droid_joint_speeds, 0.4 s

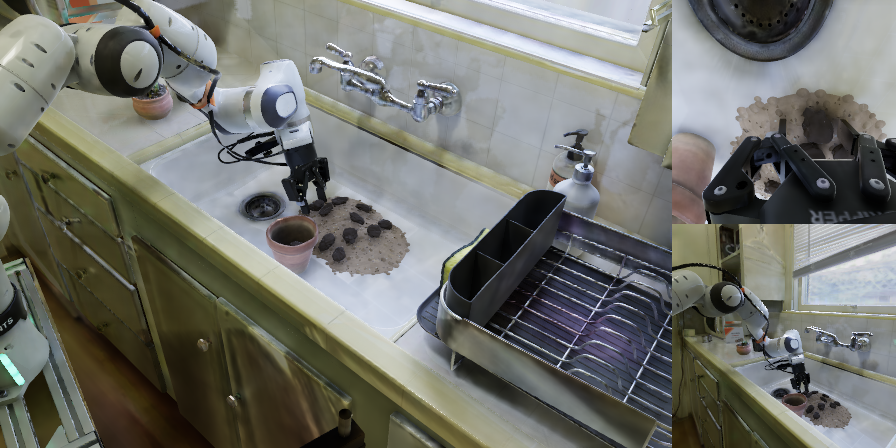R joints 27 62 -12 -74 -13 131 100, 698 159 23, 5 -34 -94, 94 33 -7, 57. Camera 91 -843 918, 43 64 -63, 83 -56 0

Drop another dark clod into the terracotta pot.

[-0.01, -0.01, 0.02, -0.01, -0.03, 0.00, 0.01, 0.80]
